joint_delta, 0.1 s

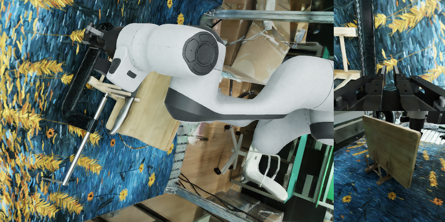R joints -29 41 21 -96 -19 127 -116, 637 -126 74, -12 0 -99, 94 -31 -11, 13. Camera 1067 -76 634, -81 11 -58, -59 -20 78

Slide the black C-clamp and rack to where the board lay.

R488487516462524491502541
